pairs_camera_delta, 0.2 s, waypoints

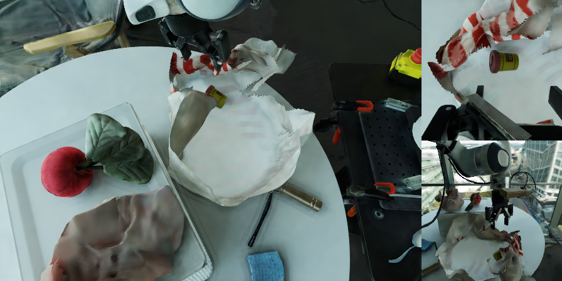R -16 -172 591, 20 37 91, 85 40 -35, 78. Camera 621, 0 -46 -89

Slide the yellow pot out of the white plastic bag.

position x=-5 y=+2 z=+2 rotation rx=+0.1 ry=+0.2 rz=-0.1
